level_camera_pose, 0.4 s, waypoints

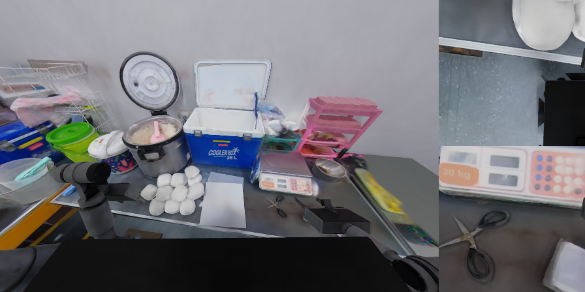R 405 553 271, 2 59 81, 100 0 -2, 92. L -407 564 274, -2 97 23, 100 1 1, 92. Base. Camera 746, 0 64 77, 100 0 0
R601638318502559581600500498092 L398641318498597523600501501092 B500500500

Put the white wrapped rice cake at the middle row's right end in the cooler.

L398641319 B516488504
